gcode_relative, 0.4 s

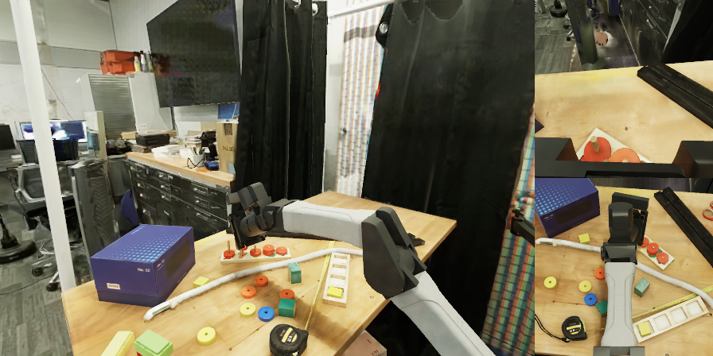R 650 12 50, 85 -18 -50, -19 -98 3, 32. Camera 66 440 447, 71 -66 -25, -69 -73 -4

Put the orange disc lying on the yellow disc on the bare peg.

G91 G1 X-0.2 Y0.2 Z0.1 A0.2 B-0.1 C-0.1 S49.7
